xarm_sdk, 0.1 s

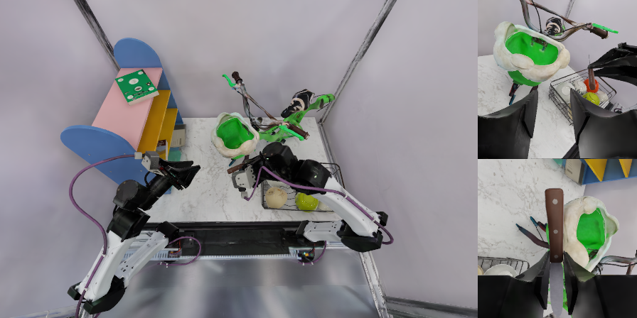R 201 -39 367, 39 73 -57, 64 23 73, 17. L 181 152 403, 75 -65 12, -64 -68 36, 41. Camera -137 -7 960, 52 0 -85, -1 -100 0
right.set_servo_cartesian([200.9, -38.8, 366.9, 127.8, -22.0, 135.8])
right.set_gripper_position(175)
left.set_servo_cartesian([180.9, 152.5, 402.6, 72.4, -67.5, 65.6])
left.set_gripper_position(424)

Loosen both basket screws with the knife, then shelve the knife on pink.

right.set_servo_cartesian([209.3, -6.1, 405.9, 122.1, -18.7, 144.6])
right.set_gripper_position(0)
left.set_servo_cartesian([180.3, 151.2, 404.5, 70.0, -67.3, 67.1])
left.set_gripper_position(430)
